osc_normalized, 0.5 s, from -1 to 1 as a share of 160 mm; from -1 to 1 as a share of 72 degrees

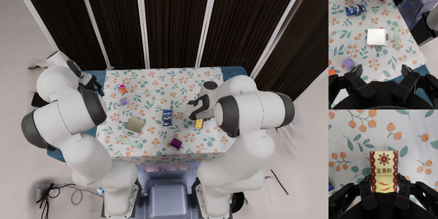R 409 -208 78, -1 0 -100, -26 -97 0, 52. L 425 393 239, -15 -40 -91, -93 36 0, 85. Camera -185 10 1137, 53 1 -85, 1 -100 0

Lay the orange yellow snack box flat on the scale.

[-0.004, 0.069, 0.035, -0.001, -0.001, -0.012, -0.24, 0.000, 0.000, 0.000, 0.000, 0.000, 0.000, -1.00]
